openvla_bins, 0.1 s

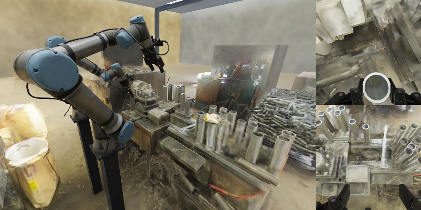R 0 -214 932, 37 69 63, 65 29 -70, 88. L -250 -93 1406, 39 79 47, 36 34 -87, 45. Camera 1496, 0 -93 -37

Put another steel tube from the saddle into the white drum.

128 128 128 128 128 128 255 128 126 127 128 128 128 14
